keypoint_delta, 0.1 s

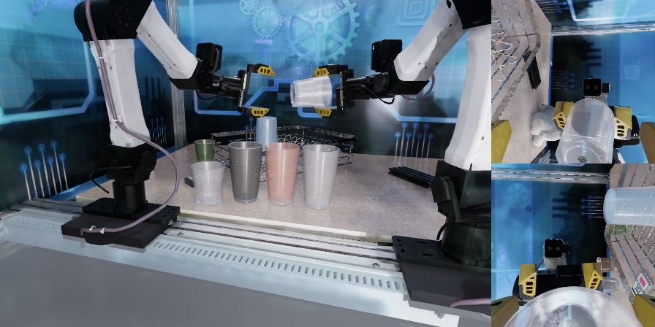R 195 37 854, -76 11 64, 13 99 -2, 78. L 64 39 895, 96 15 23, 16 -99 -2, 90. Camera 294, 0 27 96, 100 0 0

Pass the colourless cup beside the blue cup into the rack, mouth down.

R494504502514523503494442507 L503497495491469497513480500
